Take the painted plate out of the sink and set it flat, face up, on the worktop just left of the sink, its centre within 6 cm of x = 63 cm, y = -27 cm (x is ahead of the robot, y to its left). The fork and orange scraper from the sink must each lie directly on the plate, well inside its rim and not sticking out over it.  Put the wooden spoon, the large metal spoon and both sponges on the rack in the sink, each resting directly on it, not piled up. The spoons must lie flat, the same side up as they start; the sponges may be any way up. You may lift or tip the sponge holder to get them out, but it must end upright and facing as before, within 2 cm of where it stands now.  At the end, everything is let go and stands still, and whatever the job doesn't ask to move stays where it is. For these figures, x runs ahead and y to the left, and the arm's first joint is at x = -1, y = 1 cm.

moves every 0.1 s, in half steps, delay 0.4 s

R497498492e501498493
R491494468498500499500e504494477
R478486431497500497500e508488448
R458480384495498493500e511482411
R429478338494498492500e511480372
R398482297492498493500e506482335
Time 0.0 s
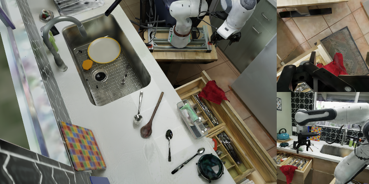C564 R624737446506598517600495491088e589664548

R365494268492498493500e495492305
R394500320497496497500e494498343
R370512312496496499500e481510330
R336524301493498502500e468526321
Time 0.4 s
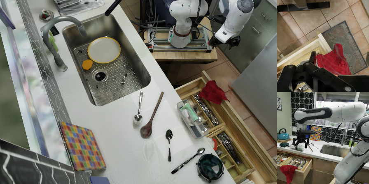C564 R617734429510599512599491491088e589663538

R368516345493498502500e472526362
R329532334492498503500e458542347
R294550331492498506500e442560338
R335540367492496506500e452552373
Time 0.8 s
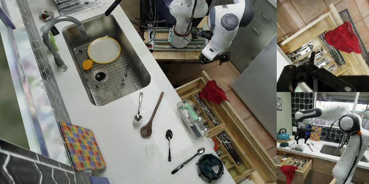C564 R598736402512599509599488490088e588663516

R297558368492498506500e433570364
R273574377492498509500e419586365
R323556404495498509500e436572397
R301570414496498510500e425586397
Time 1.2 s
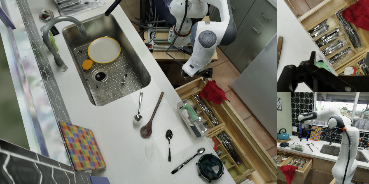C564 R571742381511599505599489489088e582668498

R291578426495496512500e420596403
R279584437495496514500e416604411
R287584452497496513500e417604422
R322574467498496511500e430594437
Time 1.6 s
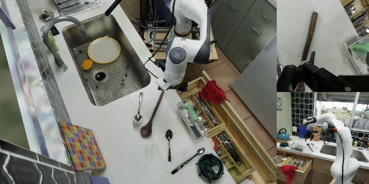C564 R543753368508600502599492488088e572678482

R378550473498496509500e450574454
R430522476499496507500e472548471
R467502480498494506500
R485490484498494506500
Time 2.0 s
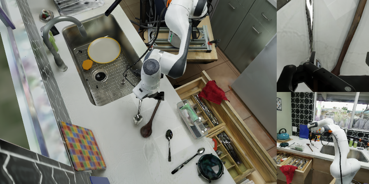C564 R513766363503600501599497487088e562688472

R489490491499496504500
R491492495502496504500
R491496498
R493498499
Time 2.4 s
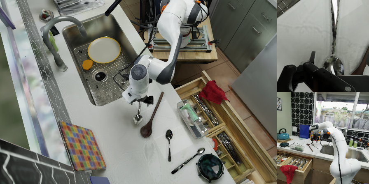C564 R505770361502600500599498488088e557695469

hold
hold
hold
hold
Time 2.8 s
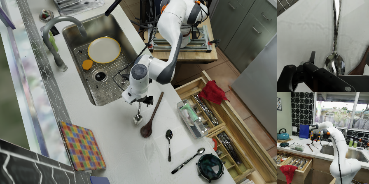C564 R504768360500600499599500489088e557695468

hold
hold
hold
hold
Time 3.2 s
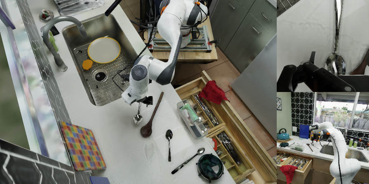C564 R504769360500600501599500490088e557696468

R502506501500500500495
R502510501500500500495
R502516501500500500487
R502520501497500500491
R503520500497500500493
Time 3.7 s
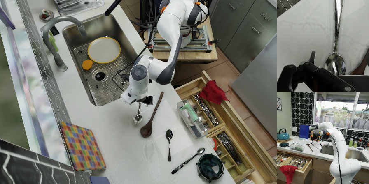C564 R504768360500600501599500490086e557696467

R503522500497500500491
R503522497496500502490
R501522496496500502494
R500524494496500502489
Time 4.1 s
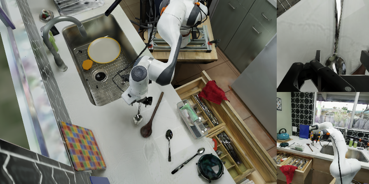C564 R504770361501600502599499490073e557697467

R500524494496500502489
R500522494496500502492
R500524494496500502489
R501524493495500503489
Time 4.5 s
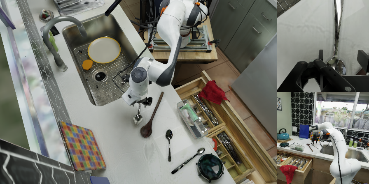C564 R505773361501600502599499490061e557697467

R501522493495500503489
R501524496495500503489
R501524496496502502493
R500524497496502502495
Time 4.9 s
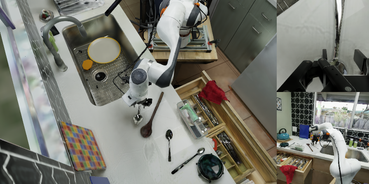C564 R505775361501600503599499490046e557697467

R500524497
R500522494495502503500
R500522494495502503500
R501524496
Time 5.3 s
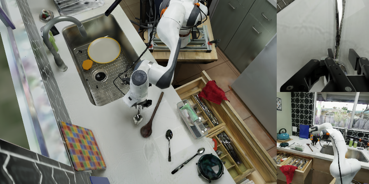C564 R505778361501600503599499490034e557697467

R500522497
R500524497
R500524497
R500522497
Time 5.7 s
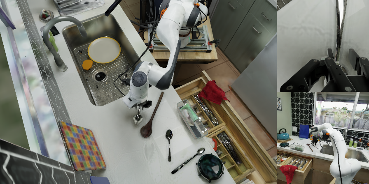C564 R505781361501600502599499490034e557698466

R498522496
R498524496
R498522496
R498524496
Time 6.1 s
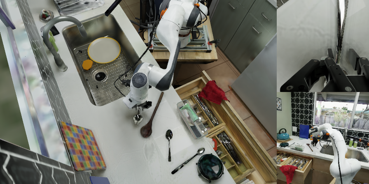C564 R505783361501600502599499490034e557698466

R500524497
R500526497
R500532497
R500500500500500500500
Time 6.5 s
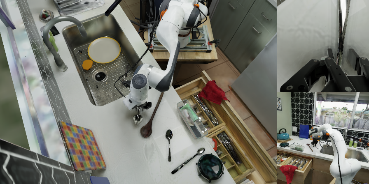C564 R505785361501600502599499490034e557699466

hold
hold
hold
R500502500497500500465
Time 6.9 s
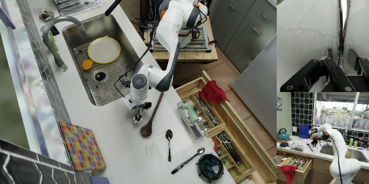C564 R505785360501600502600500490034e557699466

R497506500496502502465
R497494500496502502469
R499484502497502500478
R500462500497502500488
R499440502497502500490
R500426503497502500490
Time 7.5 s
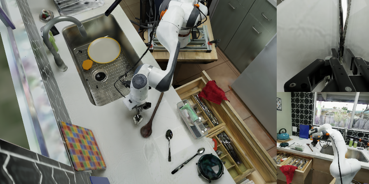C564 R505785360500600502600500490012e557699466

R502420507497502500490
R503438508
R502460510
R502478510
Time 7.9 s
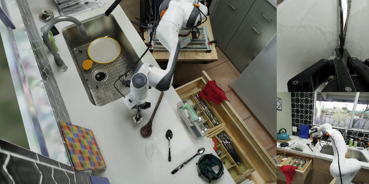C564 R504781359500600501600500490010e557698466

R502490510
R502492510
R501490508
R501490508
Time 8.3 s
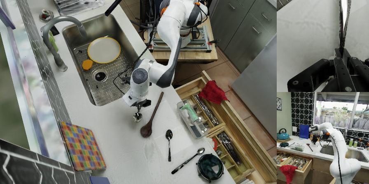C564 R504774359499600500600501490010e557697467

R501492508
R503494508
R505498507
R505500504
R504502501
hold
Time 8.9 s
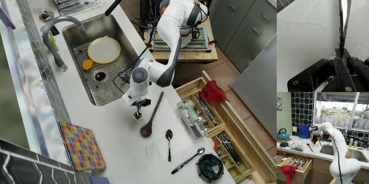C564 R504773360499600500599501490010e557696468

hold
R501500496
R501500496
R501500496
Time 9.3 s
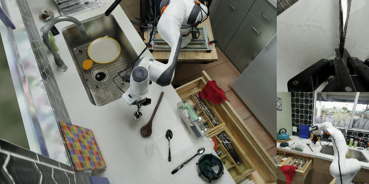C564 R504773361500600501599500490010e558695468

R501500496
R501500496
R501500496
R501500496
R501500496
R500500497
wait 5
R489490512
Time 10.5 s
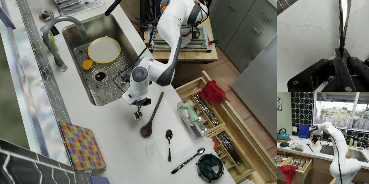C564 R505773361500600500599500489010e557695468

R479478524500504500490
R459482547500506500490
R445488566500508497490
R443498572500508497490
R441508576500508497490
R441514576498506499490
R448516572
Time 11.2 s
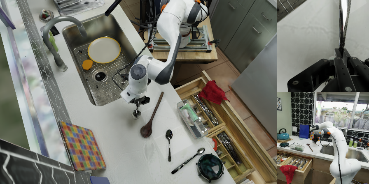C564 R500771364500600500599500486010e557693471

R447516573498502499490
R446516575497502497490
R449516570497502497490
R447518570496502499490
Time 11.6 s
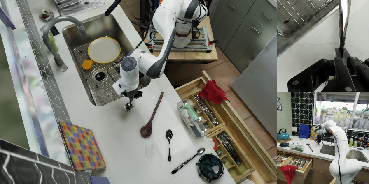C564 R491773375500600499598500479010e555689476

R444522570496504499490
R449522564
R448528563497502500490
R446534562497502500490
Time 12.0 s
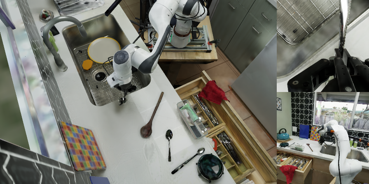C564 R482776385501600498597498475010e553686480

R451534556
R451544553497500500490
R451550550
R455552543
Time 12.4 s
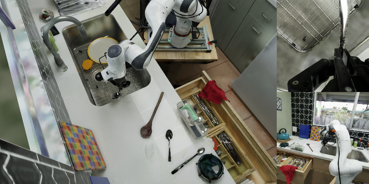C564 R474780395501600497595498470010e551684483

R453562539500496500490
R450570533
R451574526500496500490
R448580523500496500490
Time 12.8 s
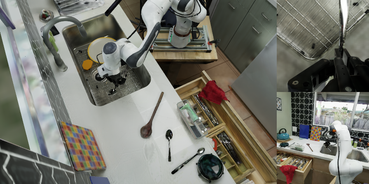C564 R467787404501600496594498467010e549684485

R446584522502496501490
R448580521
R446582519502496501490
R446584519
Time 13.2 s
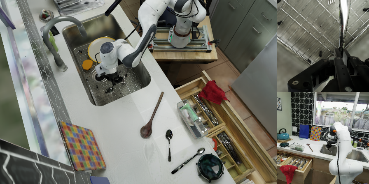C564 R462796410501600497594498465010e546686485

R446580516503496500490
R444584515
R443588514502496501490
R448576505
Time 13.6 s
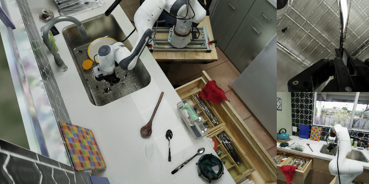C564 R457808415501600498593499464010e541691484

R451580505
R453576502502494501490
R456572499
R461558496500494500490
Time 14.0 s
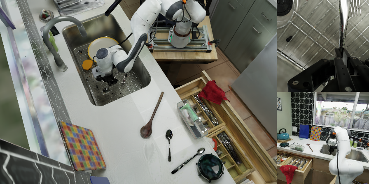C564 R452819420501600499593499462010e537696482

R465552491500494500490
R470546489500492500490
R472542489499492502490
R474540490499492502490
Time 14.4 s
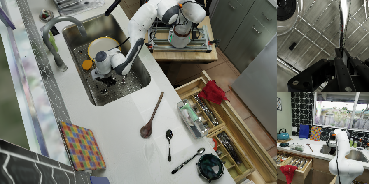C564 R449828423500600500592500461010e534702481

R475536489499492502490
R478532489500492500490
R478530489498492499490
R479532487498492499490
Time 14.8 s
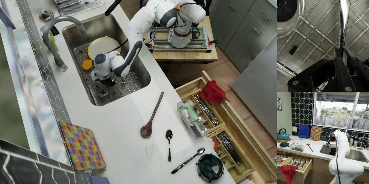C564 R447833423500600500592500461010e532705480

R481532489498492499490
R481526489500492500490
R482520487499492502490
R482516487499492502516
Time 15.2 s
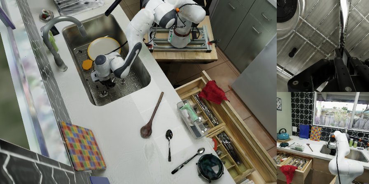C564 R447836423500600501592500461010e531707479

R482514487497492500516
R484514488498492499516
R485512490498494499507
R489510491
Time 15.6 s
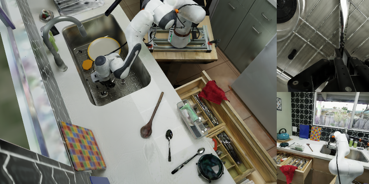C564 R446837423500600501592500461010e530709479

R495506493
R501502496
R506500500
R509500502
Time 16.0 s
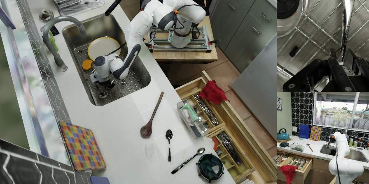C564 R444839422499600500593500463026e529711479

R509500502
R507500504
R506500502
R506500502
